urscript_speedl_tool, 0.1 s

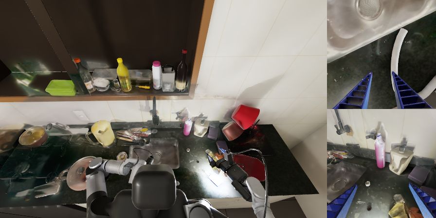R 344 903 420, -40 26 88, 91 2 41, 103. L -111 1050 303, 11 97 23, 92 -1 -40, 42. Camera 1107, 0 75 67, 100 0 0

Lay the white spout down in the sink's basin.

speedl(in_tool([0.000, 0.000, 0.000, 0.00, 0.00, 0.00]), a=5) # right
rq_move(0) # right
speedl(in_tool([-0.016, 0.074, 0.003, 0.08, -0.04, -0.14]), a=5) # left
rq_move(149) # left
